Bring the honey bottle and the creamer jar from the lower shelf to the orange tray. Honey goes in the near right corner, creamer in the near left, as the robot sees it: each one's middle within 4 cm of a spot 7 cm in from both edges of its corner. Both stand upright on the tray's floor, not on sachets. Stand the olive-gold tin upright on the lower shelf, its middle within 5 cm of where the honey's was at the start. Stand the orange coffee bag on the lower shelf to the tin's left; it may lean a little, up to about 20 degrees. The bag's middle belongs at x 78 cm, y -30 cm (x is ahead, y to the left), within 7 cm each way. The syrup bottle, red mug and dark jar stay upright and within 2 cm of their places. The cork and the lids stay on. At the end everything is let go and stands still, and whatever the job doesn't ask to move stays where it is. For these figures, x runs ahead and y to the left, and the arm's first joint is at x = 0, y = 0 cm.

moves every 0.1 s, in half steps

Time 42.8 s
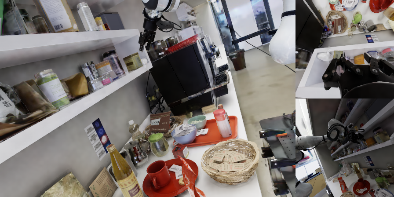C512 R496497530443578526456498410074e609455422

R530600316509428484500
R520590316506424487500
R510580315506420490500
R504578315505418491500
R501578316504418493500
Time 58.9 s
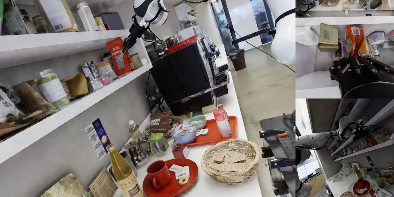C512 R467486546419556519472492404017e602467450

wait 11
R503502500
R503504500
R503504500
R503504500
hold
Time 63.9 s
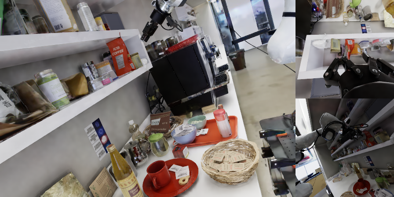C512 R499482534420556520471493404064e610455418

hold
hold
hold
hold
hold
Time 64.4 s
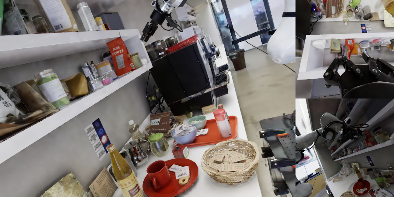C512 R499482534419556520472493404064e610455418

hold
hold
hold
hold
hold
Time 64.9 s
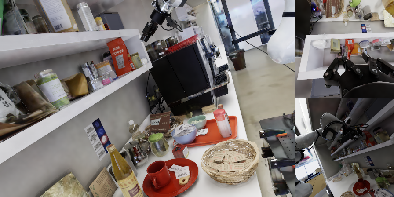C512 R499482534419556520472493404064e610455418

hold
hold
hold
hold
hold
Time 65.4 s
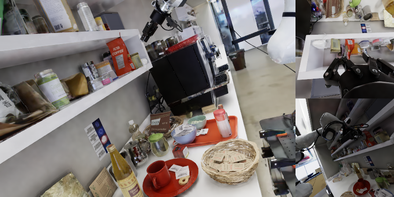C512 R499482534419556520472493404064e610455418

done
